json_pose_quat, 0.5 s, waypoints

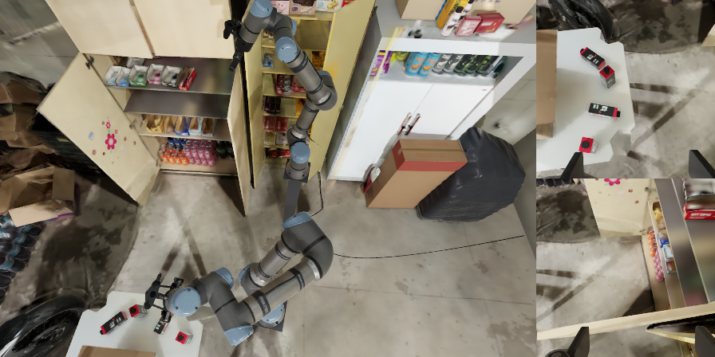R 376 -493 915, 46 -2 -89, -1 -100 2, 88. L 378 499 624, 48 0 -88, 1 -100 1, 87. Camera -11 518 1725, 11 -48 -87, -98 -22 0
{"right": {"position": [0.376, -0.493, 0.915], "rotation": [0.009, 0.971, -0.001, 0.239], "gripper": 0.088}, "left": {"position": [0.378, 0.499, 0.624], "rotation": [0.003, 0.969, 0.006, 0.247], "gripper": 0.087}}

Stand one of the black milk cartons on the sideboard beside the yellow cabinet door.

{"left": {"position": [0.385, 0.516, 0.573], "rotation": [-0.004, 0.972, -0.093, 0.215], "gripper": 0.078}}
